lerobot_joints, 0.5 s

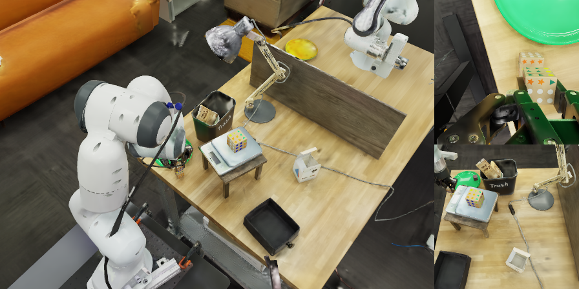R joints -6 14 22 -152 -20 164 140, 394 137 74, 0 -1 -100, 95 -30 0, 29. Camera -133 -480 1295, 47 37 -80, 62 -78 0
{"j1.pos": -6.2, "j2.pos": 14.2, "j3.pos": 21.6, "j4.pos": -151.7, "j5.pos": -20.1, "j6.pos": 163.8, "j7.pos": 140.2, "grip.pos": 34}

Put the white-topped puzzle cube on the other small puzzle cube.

{"j1.pos": -2.6, "j2.pos": 19.2, "j3.pos": 17.1, "j4.pos": -149.8, "j5.pos": -24.1, "j6.pos": 166.6, "j7.pos": 143.5, "grip.pos": 0}
